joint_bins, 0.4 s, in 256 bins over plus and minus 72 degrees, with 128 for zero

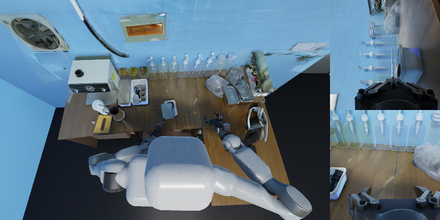R joints 35 -21 -101 128 71 -8 10, 416 -340 213, 79 21 -58, 25 -97 0, 89. L joints 52 -52 44 -91 50 32 -34, 414 7 84, 87 -50 -4, -4 2 -100, 2. Camera 44 -6 1276, 35 1 -94, 1 -100 0

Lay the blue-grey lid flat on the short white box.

128 128 128 128 128 128 128 255 130 124 123 130 133 125 132 0
